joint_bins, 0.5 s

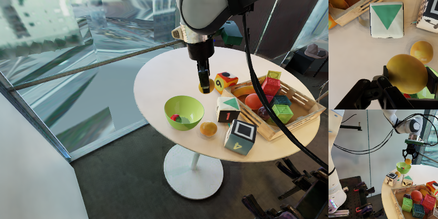R joints 8 28 1 -94 -11 107 -32, 611 62 174, -21 -21 -95, -74 68 1, 55. Camera 321 435 509, 58 -39 -71, -56 -83 1

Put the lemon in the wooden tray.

115 110 122 100 129 144 112 44
